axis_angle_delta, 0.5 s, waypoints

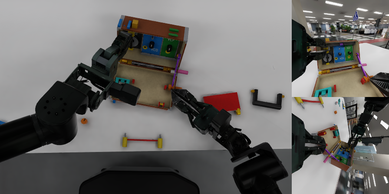R 462 -103 36, 66 68 -31, 72 -69 1, 0. L 615 46 121, 80 -41 -43, -41 15 -90, 10. Camera 303 -1 843, 17 -1 -98, 2 -100 2

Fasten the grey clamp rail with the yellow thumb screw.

right position: -0.5 -0.4 -1.2; rotation: -0.46 0.88 -0.11 1.9
left position: -2.3 1.1 1.3; rotation: -0.88 -0.41 0.23 0.6; gripper: 0.9
